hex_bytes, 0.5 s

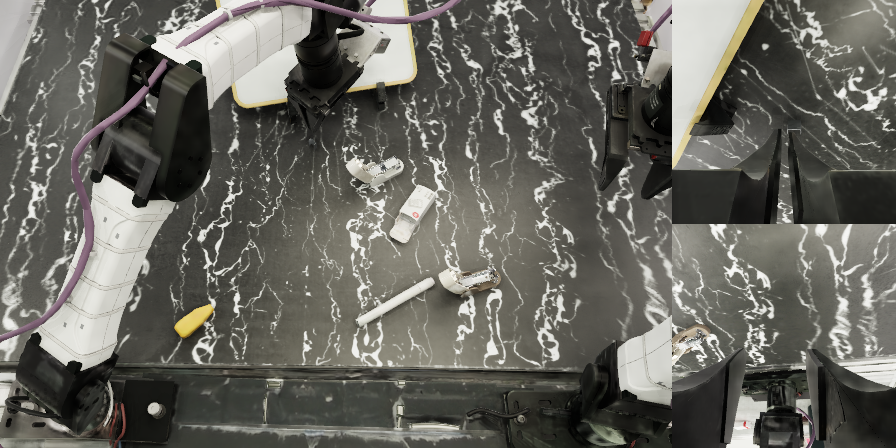R 370 576 372, 0 100 7, 98 1 -20, 49. L -26 664 535, 13 98 17, 73 2 -68, 5. Camera 707, 1 88 47, 100 -1 0

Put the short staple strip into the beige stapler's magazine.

8008008008008008007268038047FB7F680D7FBF47
